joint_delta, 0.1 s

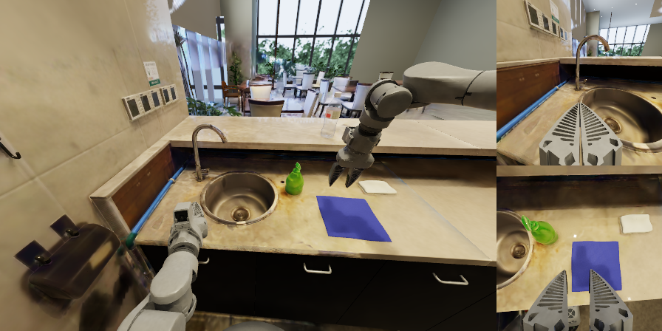R joints 62 -61 -114 -85 162 -58 -63, 569 -331 177, 21 -2 -98, -11 -99 0, 53. L joints 88 -4 13 -146 7 35 18, 502 222 126, 94 18 -29, 19 -98 0, 0. Base. Camera 50 23 591, 84 0 -54, 0 -100 0

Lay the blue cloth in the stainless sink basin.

R500500500500500500500501 B510503500
